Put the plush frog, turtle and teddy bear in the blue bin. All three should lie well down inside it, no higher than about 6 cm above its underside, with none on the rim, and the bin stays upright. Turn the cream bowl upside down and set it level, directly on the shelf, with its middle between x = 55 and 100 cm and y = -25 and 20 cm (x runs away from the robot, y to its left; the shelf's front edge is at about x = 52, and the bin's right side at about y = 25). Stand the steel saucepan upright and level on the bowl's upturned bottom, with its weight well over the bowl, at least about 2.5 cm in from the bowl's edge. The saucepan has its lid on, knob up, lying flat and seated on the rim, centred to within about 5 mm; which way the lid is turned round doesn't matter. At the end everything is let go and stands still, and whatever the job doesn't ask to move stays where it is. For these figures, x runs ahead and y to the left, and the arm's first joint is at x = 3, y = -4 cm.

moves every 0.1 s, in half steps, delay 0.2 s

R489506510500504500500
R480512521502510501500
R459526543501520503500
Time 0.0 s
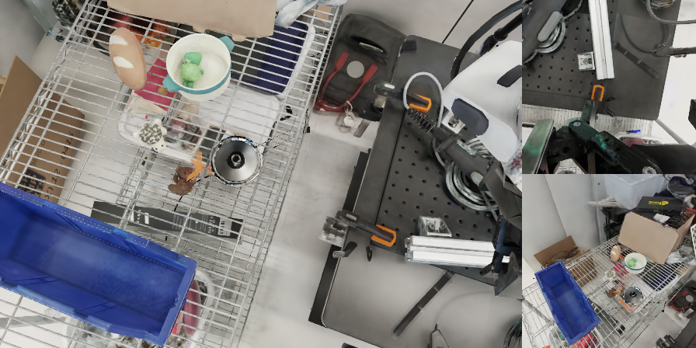C573 R560612266519597487483490402089e662509275

R440536562502528504500
R416552589504540505495
R399564609504548505495
R384574623504554505493
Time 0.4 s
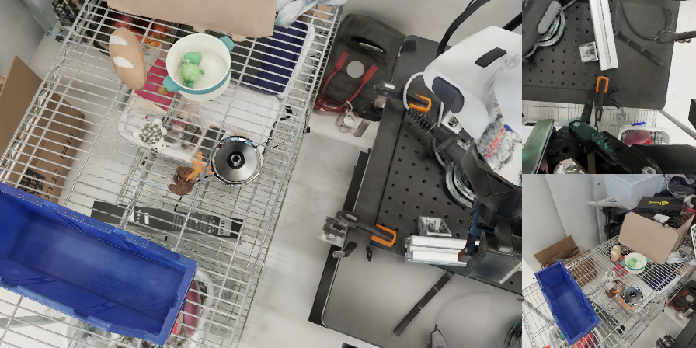C573 R553616272514598485472489405088e655507275

R373576629505558503500
R367578632505560503494
R364580632505560503500
R362580631505560503494
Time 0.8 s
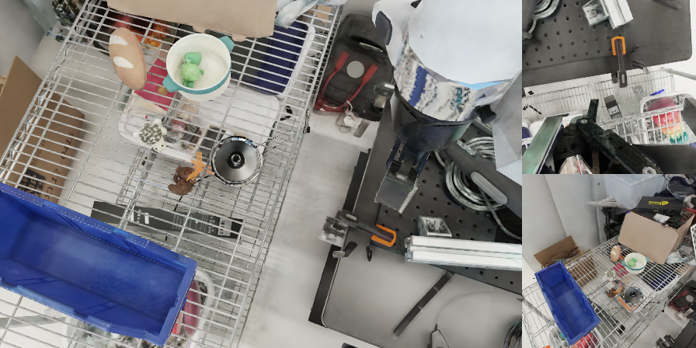C573 R537626290504599484447489416080e637504278

R361582633505560503500
R361582633504558505495
R360584635504558505500
R360584635504560505495
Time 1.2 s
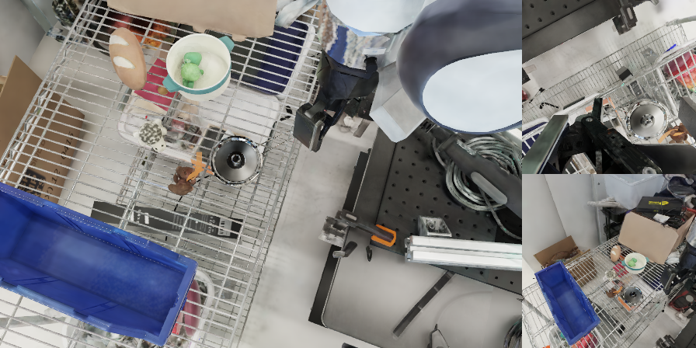C573 R519638309496599486425487435074e615505287

R359586636504560505500
R359586636504560505494
R359586636504560505500
R358586638505560508494
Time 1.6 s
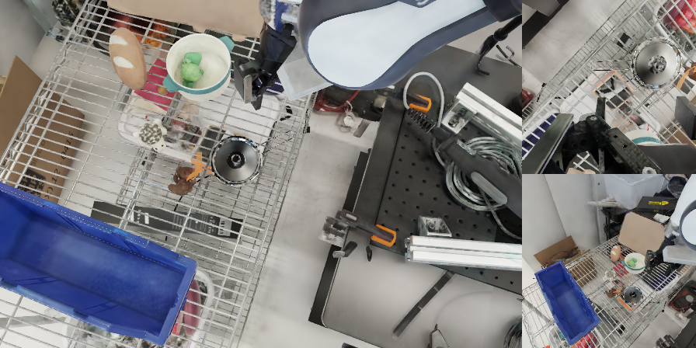C573 R501649328488599490409485460068e595513298

R356586637505560508500
R355586636505560508495
R353586635504560509500
R387564595503544507500
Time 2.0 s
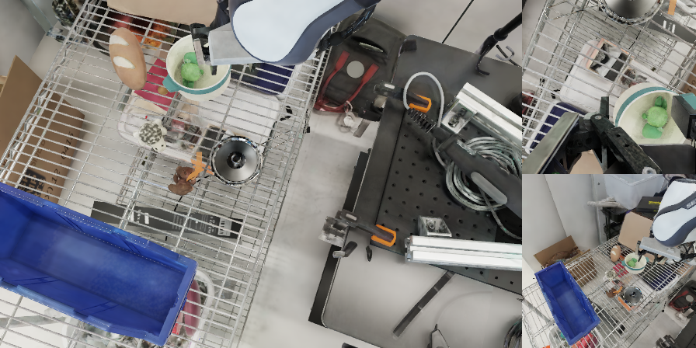C573 R484660348483598496402482488062e579526306

R421542555501526506500
R450520523501514503500
R469502509501508503500
R479494503501506503500
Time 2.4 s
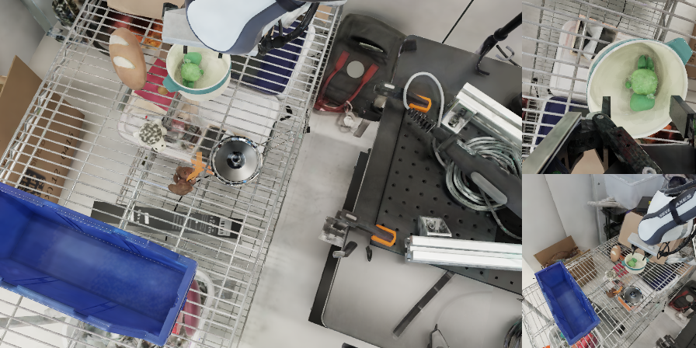C573 R472669359480598501402480504059e569538311

R487494502
R493498500
hold
hold
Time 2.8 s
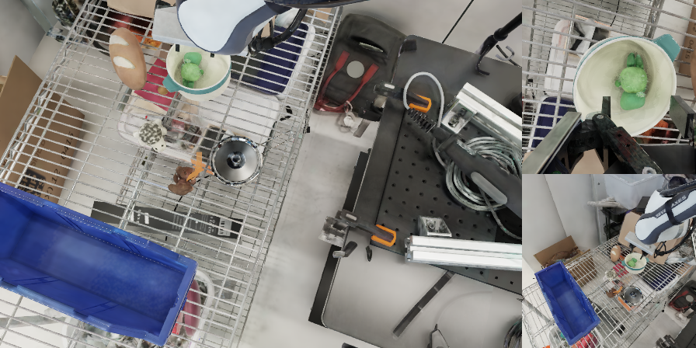C573 R469668360479598501403479506059e568540310

hold
hold
hold
hold
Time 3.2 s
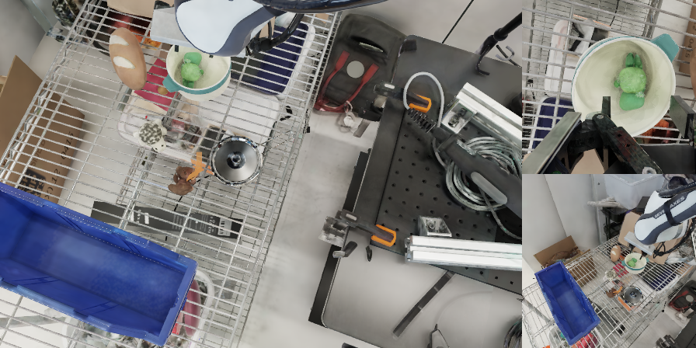C573 R469669360479598502403479507059e567541310

hold
R496520500498502499500
R492542502498506499500
R485568502500506500494
R479588503500506500494
R475592506502504501495
R471588508
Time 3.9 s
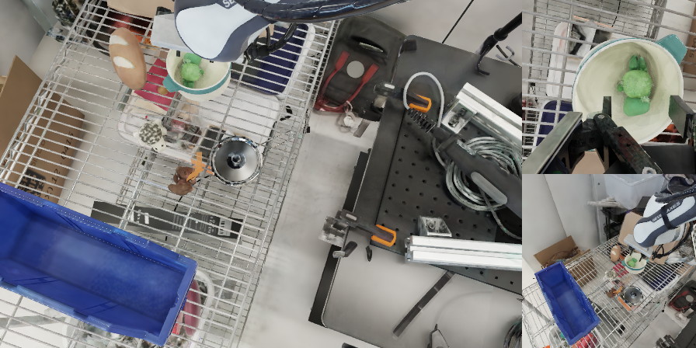C573 R469676360480598501402480509053e565545311

R471570508
R474554508
R478532505
R483514504
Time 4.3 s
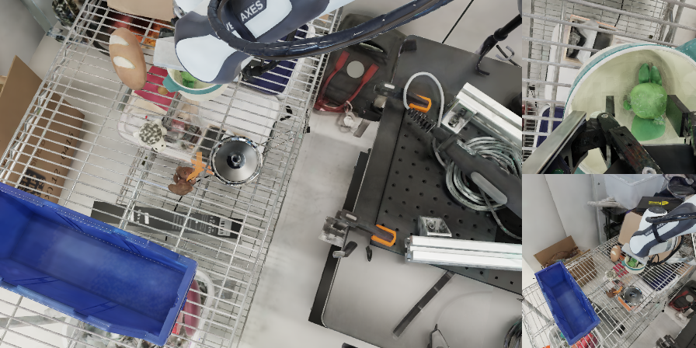C573 R467688360481598501402481510053e561553312

R488504504
R491500504
R492500502501502503460
R494500501501502503460
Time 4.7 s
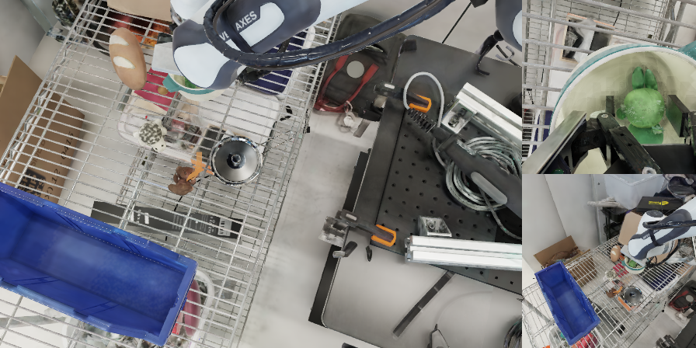C573 R466689360480598502402480510053e560556312

R497502501501500503460
R498502499501500503460
R499502497500500500465
R501502498500500500465
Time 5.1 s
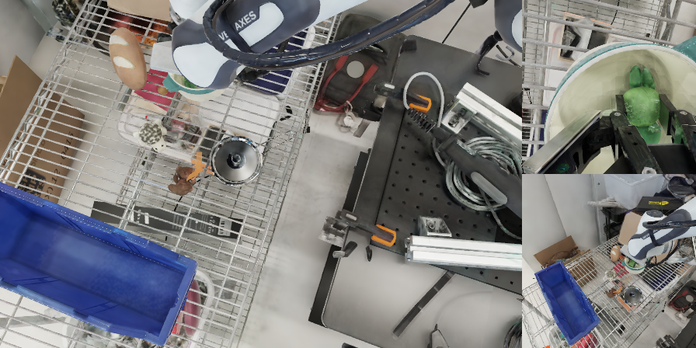C573 R465689361480598502403479510035e560557312

R501500498500500500465
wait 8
R507476500
R513450498
R521408497
R532372494
R523352460498500496490
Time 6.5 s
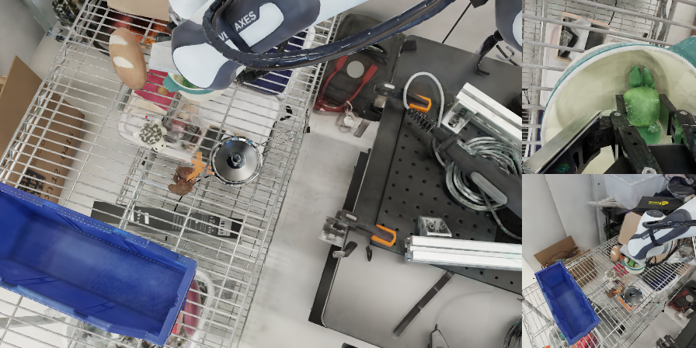C573 R464686361478598503403478510035e561554312

R513348426494498494490
R493362385494498491490
R477380363494498491490
R470400352495500490490
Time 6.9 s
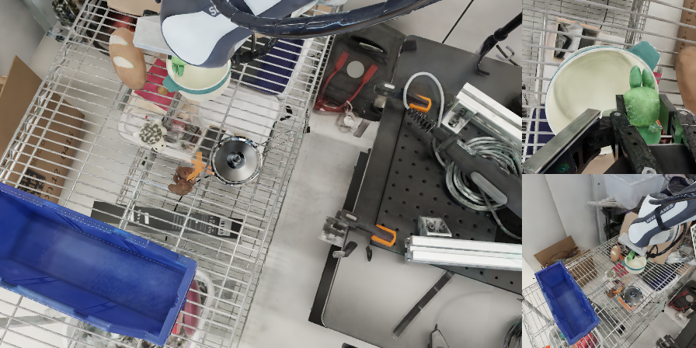C573 R461666354476597501403476511035e565543307

R465416351496500491490
R464436353497500489490
R458448354497498489490
R456464355499498490490
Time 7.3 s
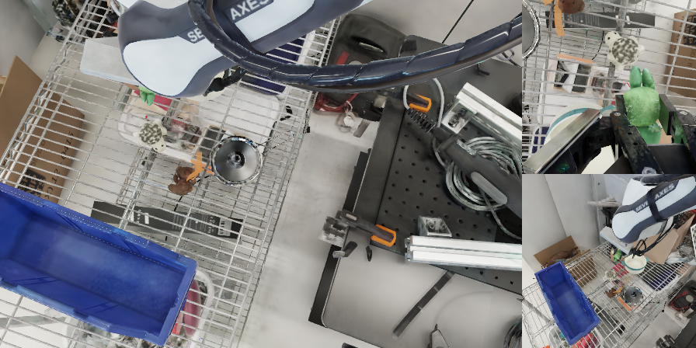C573 R452653329477597496403478512035e566536297

R452476353498500492490
R448486352498500492490
R443492352500500493490
R439498352500500493490
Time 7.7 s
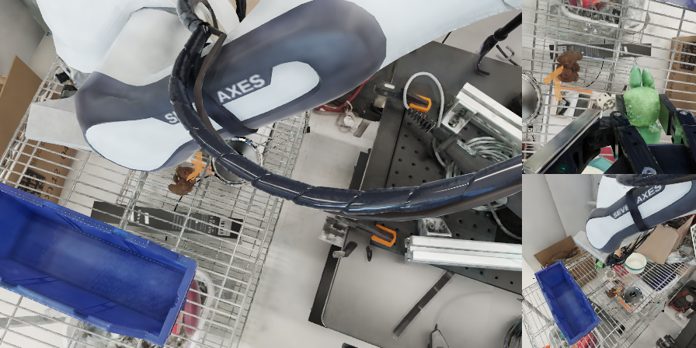C573 R445648303479598493403480512035e565536288

R436500352500500493490
R440500369500498493490
R441500386501498494490
R449506407503500495490
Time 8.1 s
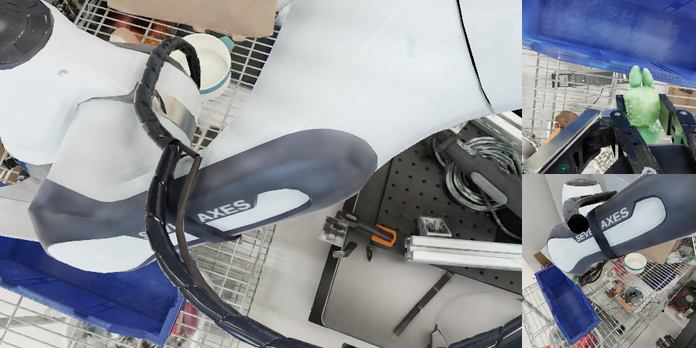C573 R437648277481598490402482513035e561541280

R455514420505500496490
R476546443509500494490
R495576462514500492490
R511602486520500491490
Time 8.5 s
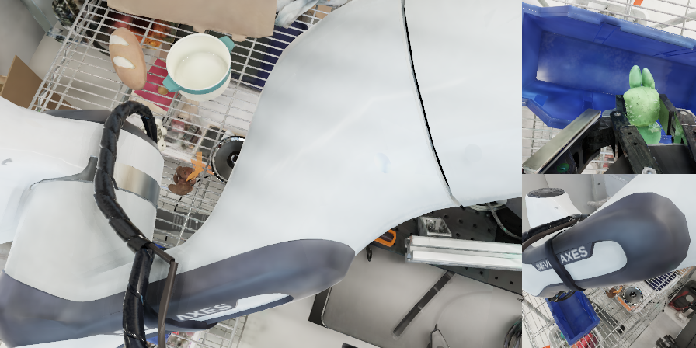C573 R432649262482598489402483513035e558549274

R521614501522500490490
R515616509522498495490
R510616511521498497490
R503604511517498499490
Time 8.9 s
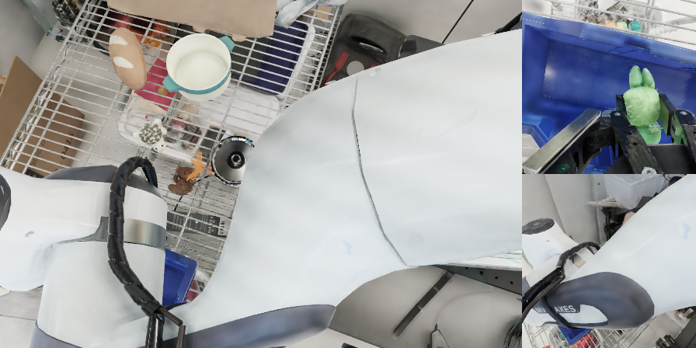C573 R436666258487599495401488512035e555557270

R494594510514500500490
R485572512511500502490
R478556512508498503490
R478532512508498503490
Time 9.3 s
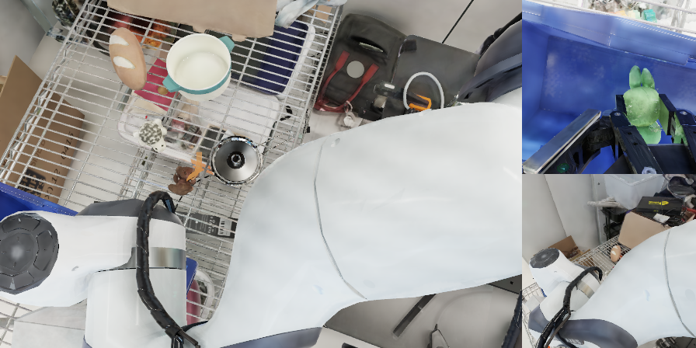C573 R438683258489599500401489512035e553565267

R479512511506498501490
R482500510506498501490
R485494512506498501490
R490494513506500501514
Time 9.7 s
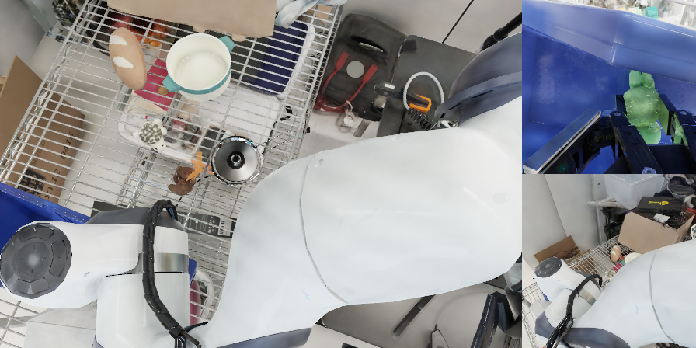C573 R437687258488599500401488511035e552570267

R492496514507500500514
R494498510506500499514
R497500505504498498508
hold
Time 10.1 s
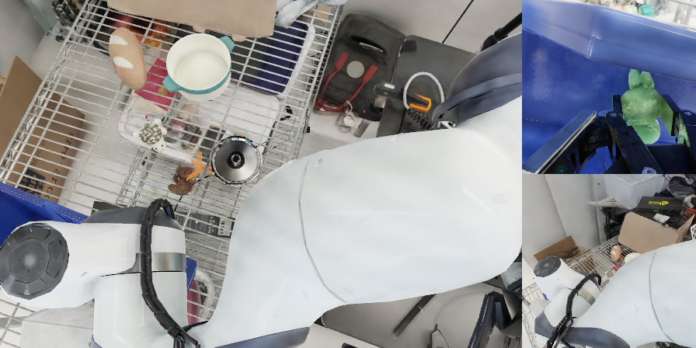C573 R436686260487599502401487511050e551571267

hold
hold
hold
hold
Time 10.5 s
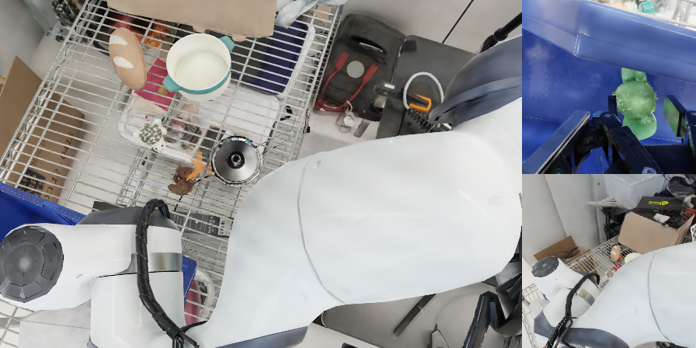C573 R435687260488599503401488510049e551572267

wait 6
R503476499
R503452499497500501500
R502412501496500502500
R502378504493500503500
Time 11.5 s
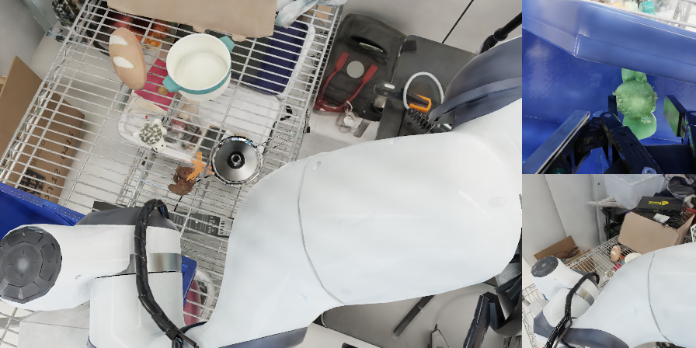C573 R435686260488599503401488510049e552570267

R501356510487500502500
R500346514483500501500
R505348526478492501500
R509354534476482501500
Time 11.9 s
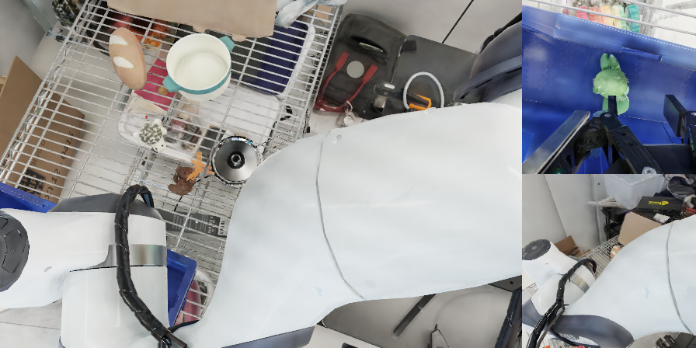C573 R431667261484599502402484512049e553562269

R539396550482456498509
R567436563489434495509
R590472567497420493514
R601490569500414493506
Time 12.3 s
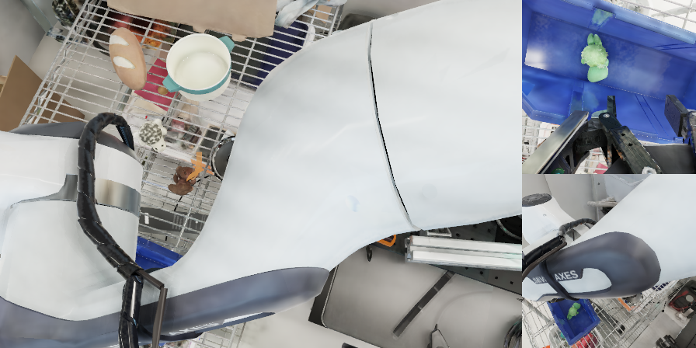C573 R430649270484599495401484498059e556551275

R606496568503410495511
R606496568505408496506
R603502566507406497511
R597508564507406497506
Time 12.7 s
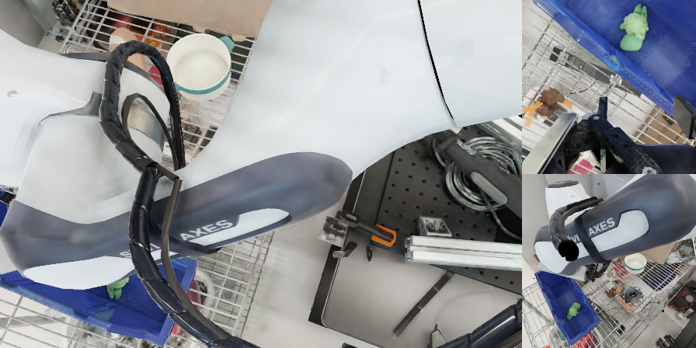C573 R442650283491599492410489458070e560543283

R589524558507406500507
R582538553507408500500
R572556547506408501500
R565568543506406501500
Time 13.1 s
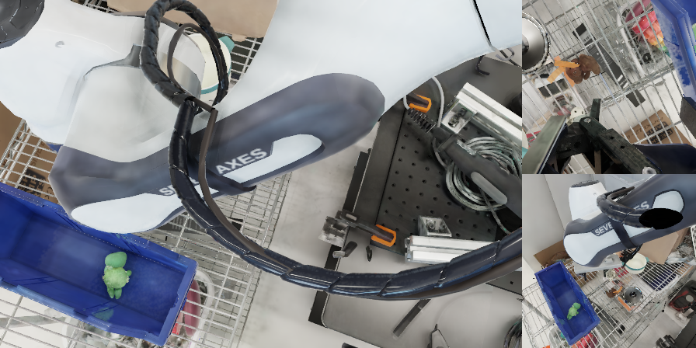C573 R453654295498600495437495423078e563539289

R558578539506406501500
R551586536508406503500
R532562520504432505500
R516536505500458504500
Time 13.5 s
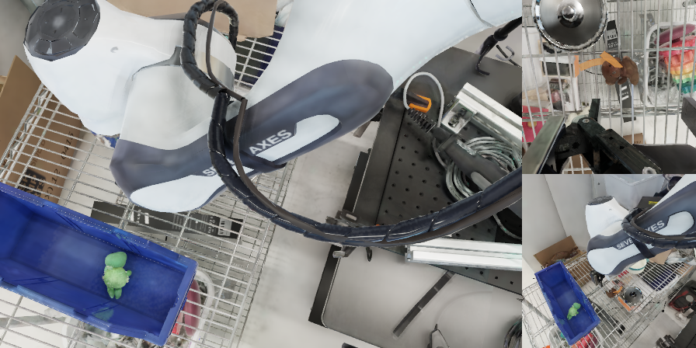C573 R463665303503600500476500403078e564539293

R503510492497478505500
R495496490496486507500
R495492490496488507500
R495492492497490508500
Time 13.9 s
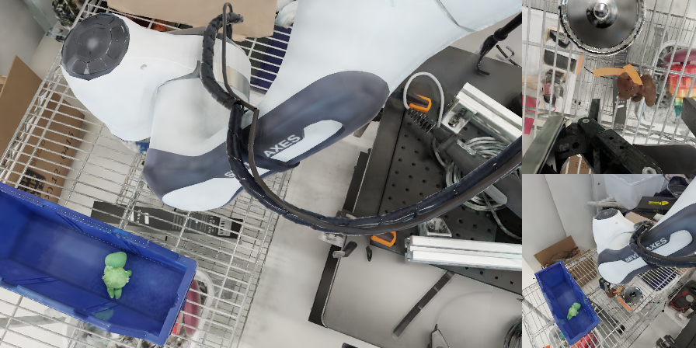C573 R465671305503600501490501400078e563540295

R500494496497494505500
R504496498
R506494499
R506494499
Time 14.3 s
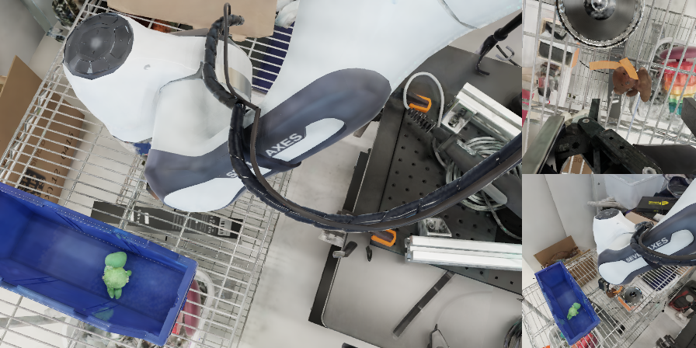C573 R464671304501600500494500400078e563540295

R504496498
hold
hold
hold
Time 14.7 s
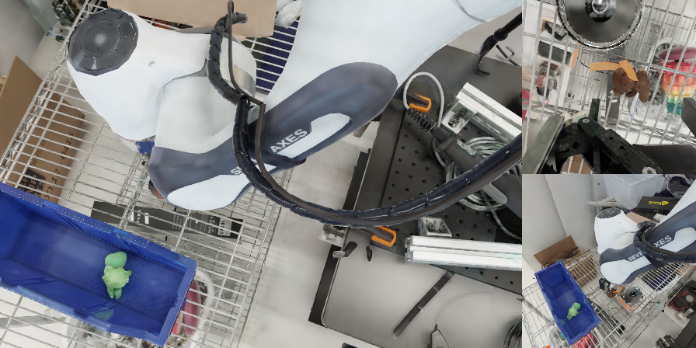C573 R465670304500600499495499400078e564539296

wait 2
R496524502
R496546502500504500500
R493574503
R492596505
R490600505
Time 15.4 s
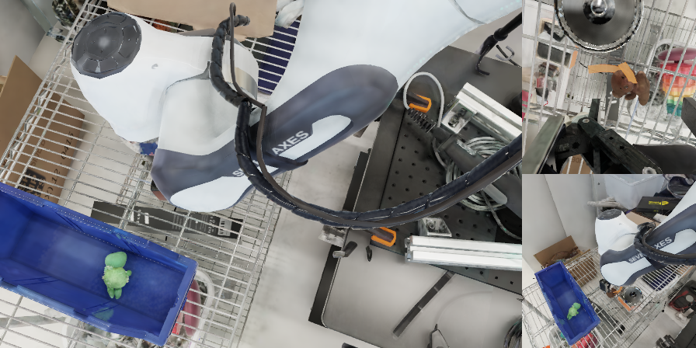C573 R465673303500600499495499400078e563541296

R485596505
R480580506
R477564507
R477544507
